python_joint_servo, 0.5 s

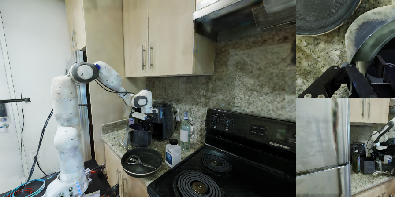R joints -9 1 9 -131 -1 131 -7, 514 -7 131, -2 -1 -100, -9 100 0, 37. Camera -48 -737 549, 62 77 -15, 78 -62 -1
arm.servo_j([-0.164, 0.010, 0.152, -2.279, -0.015, 2.287, -0.123])
arm.gripper.move(0.037)

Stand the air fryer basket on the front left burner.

arm.servo_j([-0.167, 0.031, 0.149, -2.269, -0.009, 2.314, -0.151])
arm.gripper.move(0.000)
